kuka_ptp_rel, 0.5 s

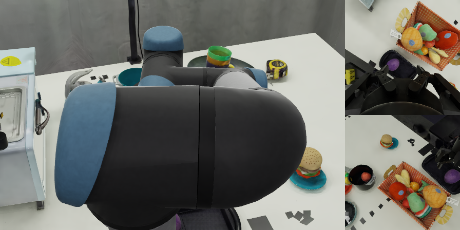R joints -200 -107 133 -116 -90 -56, 355 15 190, 0 0 -100, 59 -81 0, 85. Camera -411 234 915, 76 -24 -61, -30 -95 0

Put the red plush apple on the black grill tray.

PTP_REL {A1 -2.80, A2 25.06, A3 -17.80, A4 -7.24, A5 -0.01, A6 -9.41}
GRIP(84.8)
